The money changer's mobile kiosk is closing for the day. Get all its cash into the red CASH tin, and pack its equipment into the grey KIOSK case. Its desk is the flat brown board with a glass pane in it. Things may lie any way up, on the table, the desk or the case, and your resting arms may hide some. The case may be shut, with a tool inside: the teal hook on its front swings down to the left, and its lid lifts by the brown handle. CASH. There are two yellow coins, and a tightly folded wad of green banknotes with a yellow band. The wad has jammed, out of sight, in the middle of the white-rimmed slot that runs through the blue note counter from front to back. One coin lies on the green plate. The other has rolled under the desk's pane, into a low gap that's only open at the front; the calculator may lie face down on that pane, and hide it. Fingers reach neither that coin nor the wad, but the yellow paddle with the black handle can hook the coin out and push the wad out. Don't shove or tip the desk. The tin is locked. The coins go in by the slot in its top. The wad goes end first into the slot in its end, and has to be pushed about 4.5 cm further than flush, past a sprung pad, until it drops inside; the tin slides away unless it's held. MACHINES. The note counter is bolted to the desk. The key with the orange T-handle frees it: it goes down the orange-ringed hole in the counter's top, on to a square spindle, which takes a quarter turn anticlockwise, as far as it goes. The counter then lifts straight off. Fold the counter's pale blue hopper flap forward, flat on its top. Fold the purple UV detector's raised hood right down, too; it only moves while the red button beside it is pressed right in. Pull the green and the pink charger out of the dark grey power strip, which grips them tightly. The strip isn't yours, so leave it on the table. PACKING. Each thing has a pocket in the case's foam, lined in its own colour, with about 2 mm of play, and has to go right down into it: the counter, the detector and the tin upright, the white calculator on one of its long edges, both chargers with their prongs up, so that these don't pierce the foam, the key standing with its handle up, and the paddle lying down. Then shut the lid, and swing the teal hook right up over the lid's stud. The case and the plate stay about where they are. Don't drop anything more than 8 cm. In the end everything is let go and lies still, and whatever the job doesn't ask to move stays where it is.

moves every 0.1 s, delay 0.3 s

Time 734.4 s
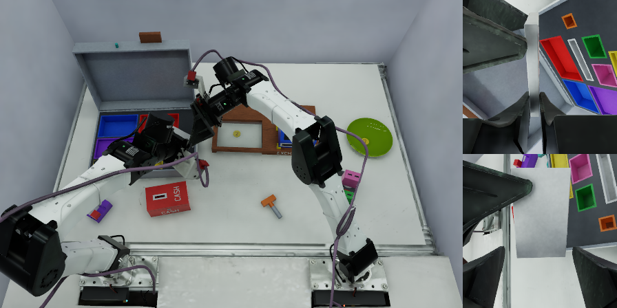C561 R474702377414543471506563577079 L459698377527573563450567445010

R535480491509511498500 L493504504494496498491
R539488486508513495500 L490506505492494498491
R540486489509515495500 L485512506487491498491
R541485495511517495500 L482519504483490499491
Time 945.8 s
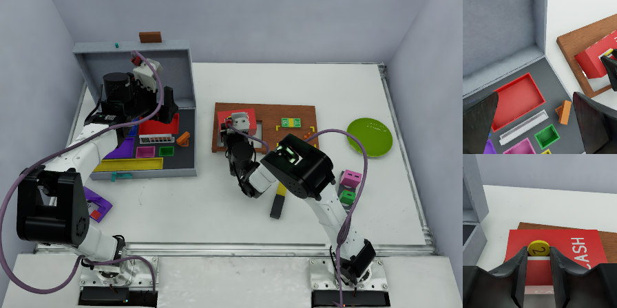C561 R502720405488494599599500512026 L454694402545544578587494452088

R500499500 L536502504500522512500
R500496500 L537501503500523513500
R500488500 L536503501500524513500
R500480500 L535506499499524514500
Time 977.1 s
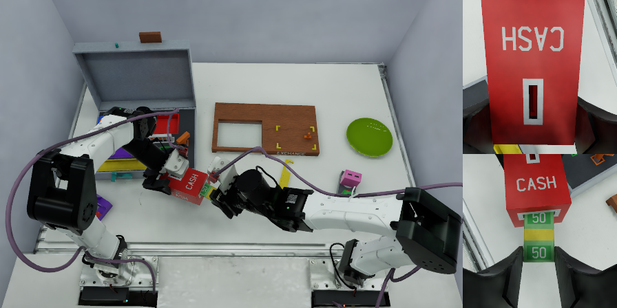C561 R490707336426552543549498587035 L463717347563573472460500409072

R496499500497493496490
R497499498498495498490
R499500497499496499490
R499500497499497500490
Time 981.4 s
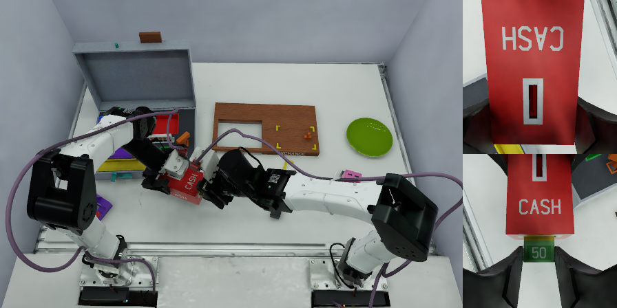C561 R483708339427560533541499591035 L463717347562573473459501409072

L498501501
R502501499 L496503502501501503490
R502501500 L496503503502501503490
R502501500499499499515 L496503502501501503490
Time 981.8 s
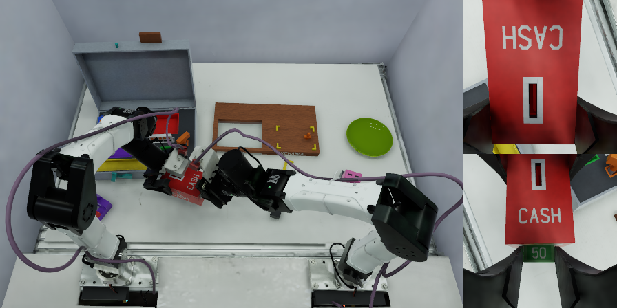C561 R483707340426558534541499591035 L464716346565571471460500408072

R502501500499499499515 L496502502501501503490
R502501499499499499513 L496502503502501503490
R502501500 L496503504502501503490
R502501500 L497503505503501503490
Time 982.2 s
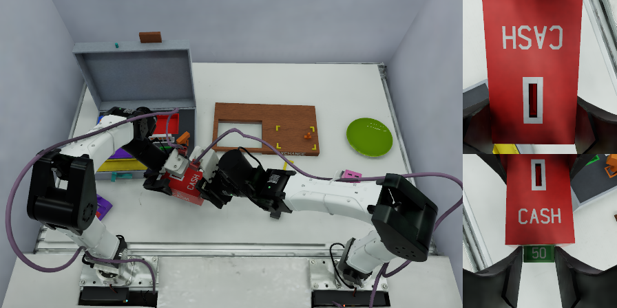C561 R483707340426558534541499591048 L464716346565570471460499408072

R502501500 L497503505502500503490
R503502500 L497503504502500502490
R508503498 L497503503
R514504496 L497503503
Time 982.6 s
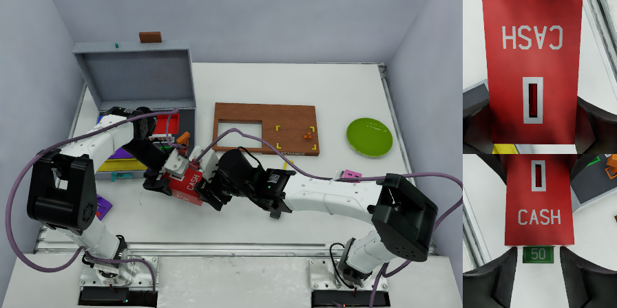C561 R482707339426558533540500591049 L464716346564571471459499409072

R521505494 L497503503
R527506492 L497503503
R531509491 L497503502
R530510492500502497500 L497503501
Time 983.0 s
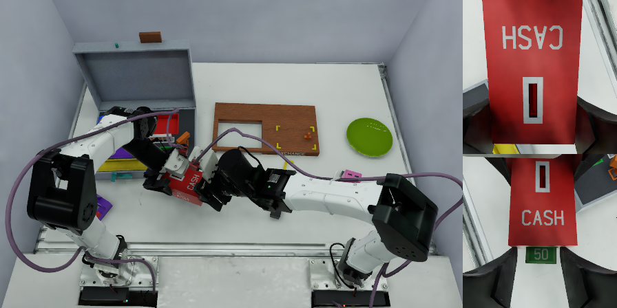C561 R483706338425558532539500592049 L464716346564571471459500409072

R524512494499502496500 L497502500
R518512496499502496500 L497502499
R514513498499502496500 L498501499
R514515498499502495500 L498501499
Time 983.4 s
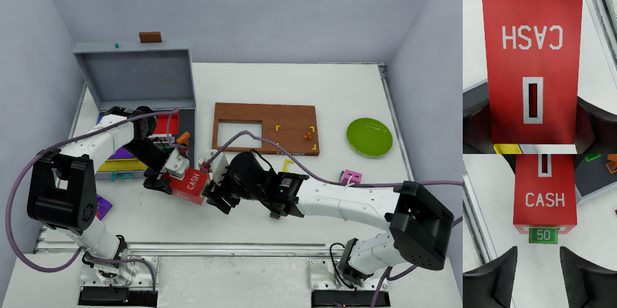C561 R488705336424556532539501592049 L464716347564572472459501409072

R514515498499502495463
R514514498499502496463
R512512499499502496473 L500501498
R508506500 L500501498
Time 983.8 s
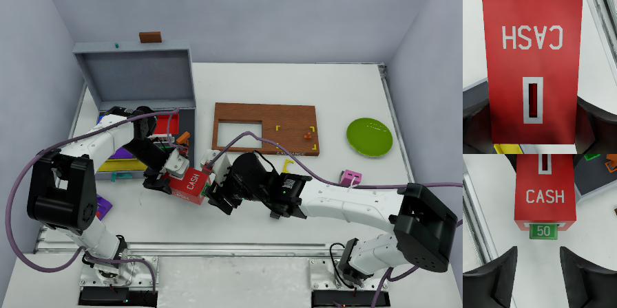C561 R488705336424556532539501592039 L464716347563572472459501409072

R504502501
R503502501
R503502500
R499503501
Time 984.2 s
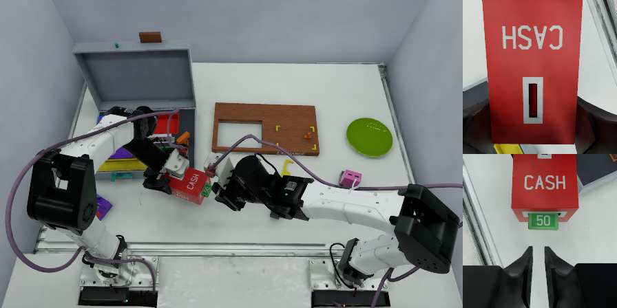C561 R491708335425558532540501592012 L464716347563572472459501409072

R494502502
R488502504
R483502506
R478501508
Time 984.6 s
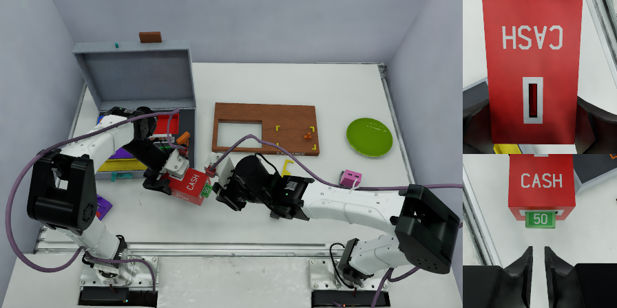C561 R491708335426559533541500591012 L464717347563572472459500409072

R477497508
R479495507501499503500
R480494506501499503500
R480493506502499503500
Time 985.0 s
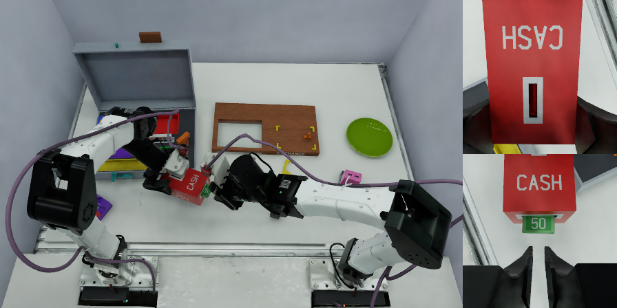C561 R489710337428561532541500591012 L464717347563572472459500409072

R479493506502499504500
R481493505502499504500
R481493504502499504500
R479491505502499504500
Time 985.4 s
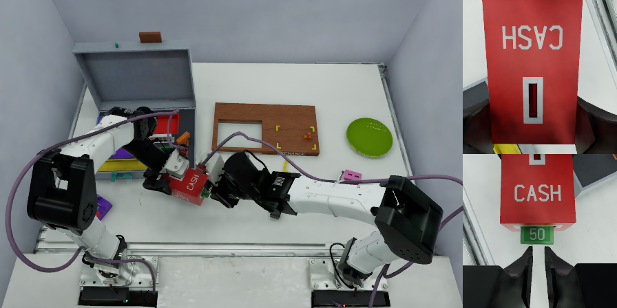C561 R487711339428562532541500591012 L464717347563572472459500409072

R480489505502499505500
R481488504502499505500
R482487503502499505500 L502498499
R482487503502498505500 L502498499
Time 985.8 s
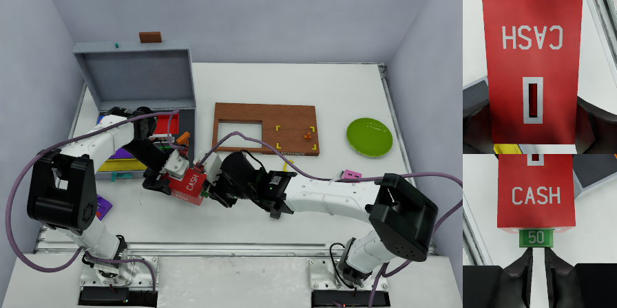C561 R486712339429563532542500591012 L463717347562573472459500409072

R482487503502498505500 L502498499
R482487503502499506500 L502498499
R484488502502499506500 L502498499
R487489501502499505500 L502498499
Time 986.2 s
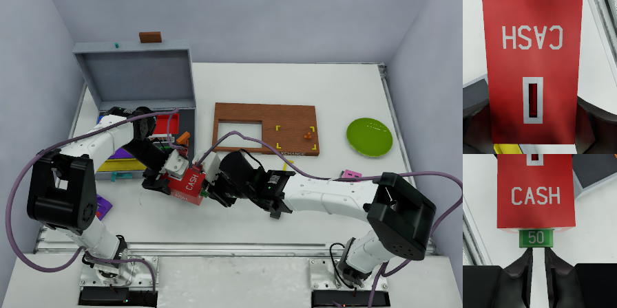C561 R486712339430563532542500591012 L463717347562573472460500409072

R489490501502499505500 L502498499
R490490502502499505500 L502499499
R493492501502499504500 L502499499
R496496500 L502499500
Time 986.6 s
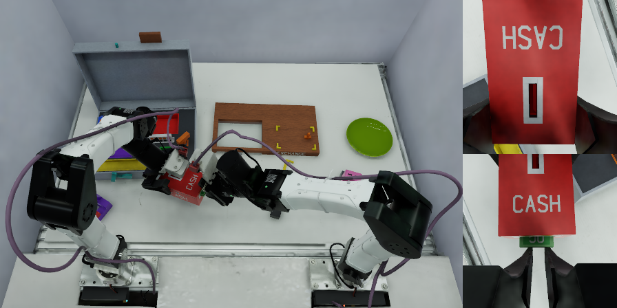C561 R483712340429562533541500591012 L463717347562573472460500409072

hold
hold
hold
hold
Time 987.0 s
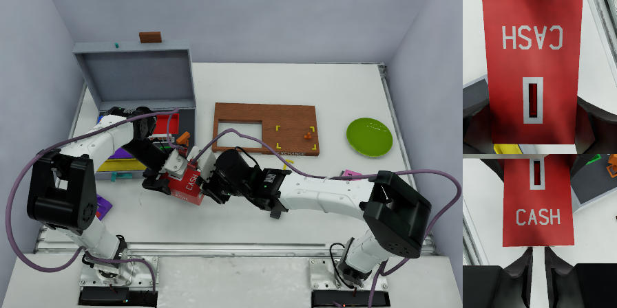C561 R482709341427559534541499591012 L463717347563573472460500409072

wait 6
R503500498
R506499498
R514497495
R521494491
R532493488500502500500
R541496487499505498500 L497502500
R546512490499513495540 L494503501501501505490
R547525495499520494540 L493504501501501505490
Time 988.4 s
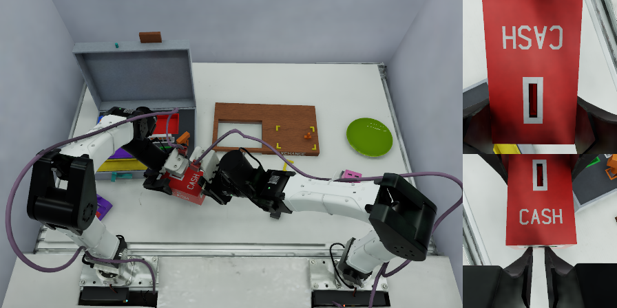C561 R483705339423554534540499592012 L465716347566570472460501408072

R546536500499526493532 L493504501501501505490
R546538505500530493505 L493504502501501505490
R545533510502533495500 L494503502501501504490
R544528512504535497500 L495503502501500504490
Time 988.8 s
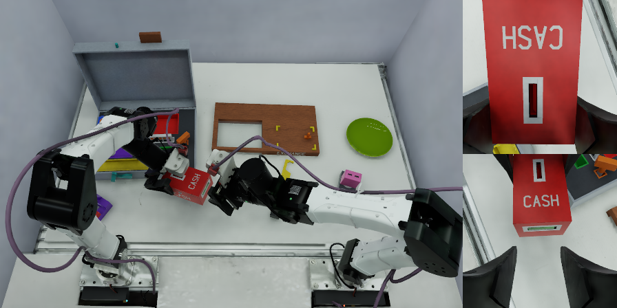C561 R491704335424550542548499588052 L465716346566570471460500408072

R546527513504536498500 L497501502
R547527514505536498500 L498500502
R549527515505536498500
R550527514505537498500 L501499502
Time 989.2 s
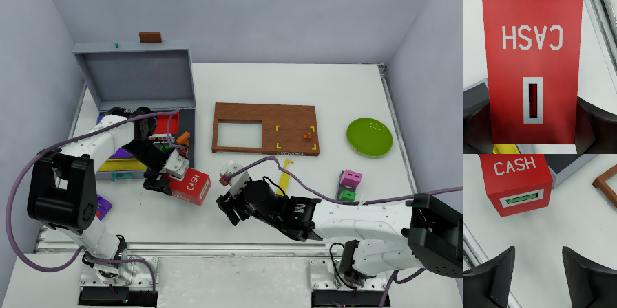C561 R499711335436548560567497574055 L464717346563572471459499409072

R551528513505537497500 L501498502
R552531512505537496500 L501498501
R554531512506537495500
R556530512507537495500
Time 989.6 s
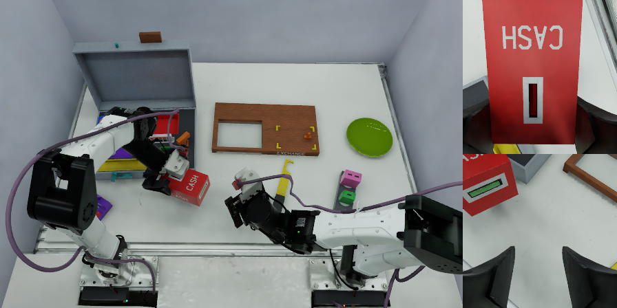C561 R506715336452542577584500554055 L463717347562573472459499409072

R558528511507536494500
R560528510508536493500
R562527509508536492500
R560523508509534491500
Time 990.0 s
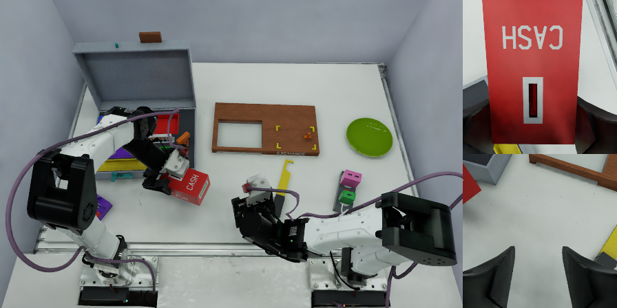C561 R512721337472538588596504528055 L463717347562573472459499409072

R551513507508527491500
R551508506509523489500
R551505505509521488500
R550504505509519486500
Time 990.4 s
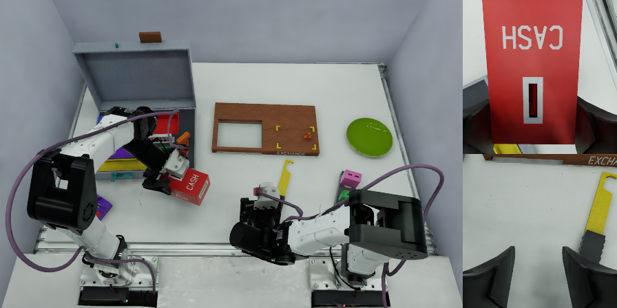C561 R520730338497537593600507501055 L463717347562573472460499409072

R548502504508517485500
R544496504508512484500
R542494504508510484500
R542493505508509483500
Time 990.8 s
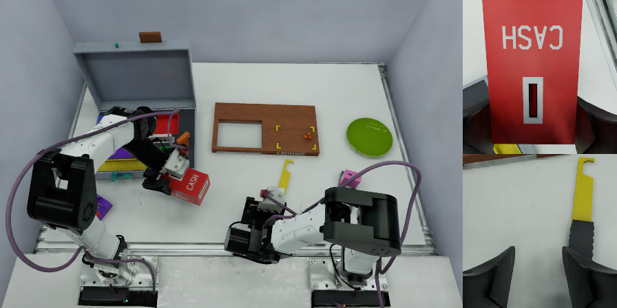C561 R524734338511536593598512484055 L463717347562573472460499409072

R542494504507509482500
R543496503506510481500
R543496502504508481500
R542496501502506480500
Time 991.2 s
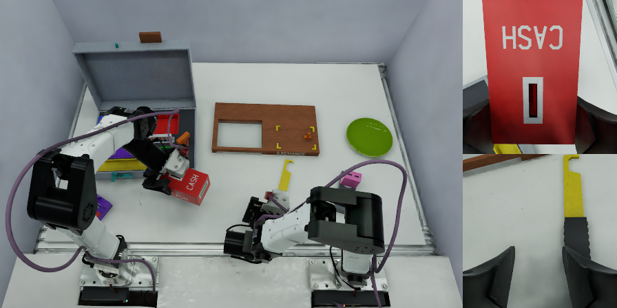C561 R526734339518533593596515475055 L463717347562573472460499409072

R541497499500504480500
R538497499499503479500
R537497499499502479500
R536497499498502479500
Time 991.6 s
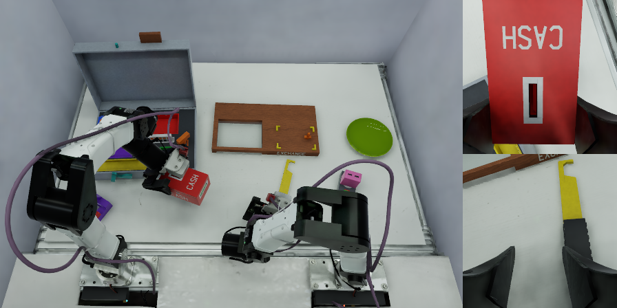C561 R527734339523529593594518471055 L463716347563573472460500409072

R533497499498502480500
R531496499498501481500
R526496498498501483500
R520495498498500486500
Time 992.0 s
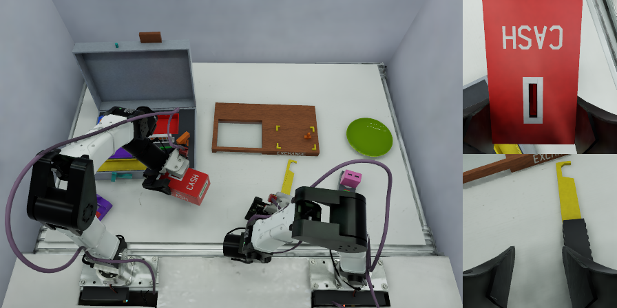C561 R530734339525528593594515470055 L463716347563573472460500409072

R513494498499500489500
R508493499499499492500
R505494500500499494500
R501495500500499497500
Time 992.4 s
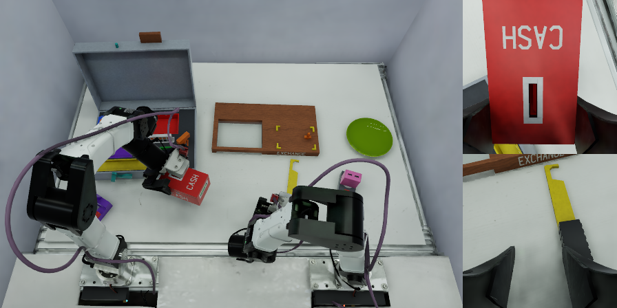C561 R535735339529527592595505468055 L463716347563573472460500409072

R500496501
R498497501
R497497501
R497497501
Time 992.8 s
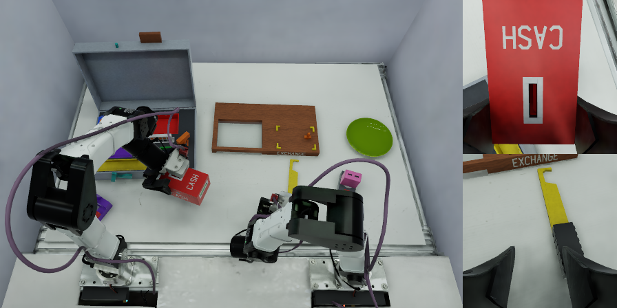C561 R537734339531527591595500468055 L463716347563573472460500409072

R497497501
R497498501
R497498501
R498499501
